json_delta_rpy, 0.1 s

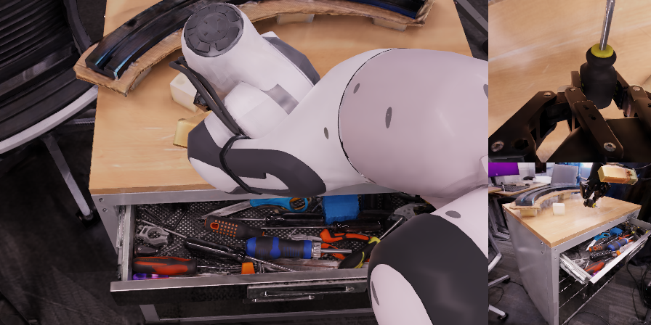R 634 146 64, 31 -14 -94, 42 91 1, 30. Camera 47 231 871, 53 -8 -84, -15 -99 0

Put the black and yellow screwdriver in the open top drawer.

{"arm": {"position": {"x": -0.1, "y": 0.0, "z": 0.6}, "grip": 0.00}}
